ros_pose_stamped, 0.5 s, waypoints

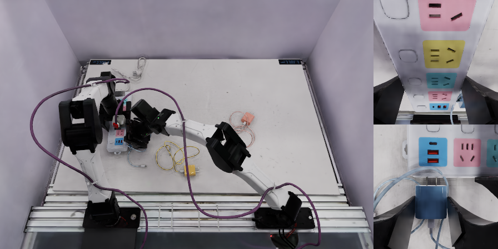R 296 254 38, -4 73 -68, 100 6 1, 44. L 367 332 32, 1 -2 -100, 7 -100 2, 80. Camera -179 11 962, 52 3 -86, 1 -100 -3
right_pose: {position: {x: 0.2961, y: 0.2544, z: 0.0382}, orientation: {x: -0.626, y: -0.669, z: -0.279, w: 0.289}}
right_gripper: {position: 0.0435}
left_pose: {position: {x: 0.3668, y: 0.3320, z: 0.0324}, orientation: {x: 0.999, y: 0.036, z: 0.004, w: 0.012}}
left_gripper: {position: 0.0799}

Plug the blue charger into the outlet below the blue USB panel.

right_pose: {position: {x: 0.2961, y: 0.2564, z: 0.0402}, orientation: {x: -0.623, y: -0.673, z: -0.279, w: 0.285}}
right_gripper: {position: 0.0000}
left_pose: {position: {x: 0.3648, y: 0.3320, z: 0.0324}, orientation: {x: 0.999, y: 0.037, z: 0.001, w: 0.016}}
left_gripper: {position: 0.0626}
